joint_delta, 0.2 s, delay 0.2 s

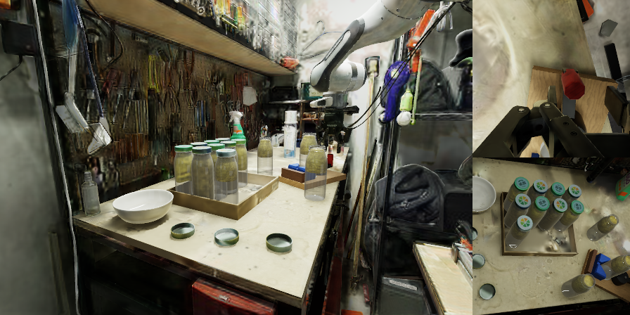R joints -37 24 -16 -99 9 123 -128, 409 -514 104, 0 0 -100, -94 34 0, 54. Camera 311 492 262, 46 -87 -19, -88 -47 -1

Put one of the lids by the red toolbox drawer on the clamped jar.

R495492500522503466493501
